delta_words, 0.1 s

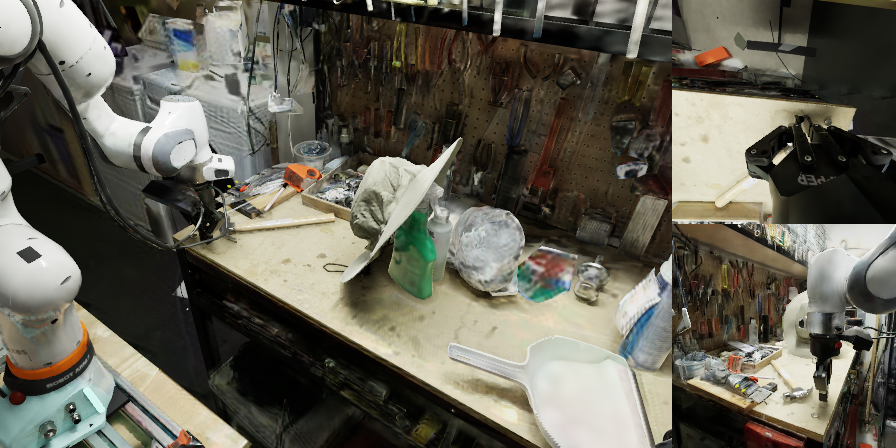R -312 667 892, 0 100 -2, -85 1 52, 14. Camera 693, 0 58 82, 100 0 0

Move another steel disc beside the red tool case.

R left 9 down 5 away 9 tipaway 1 close 14
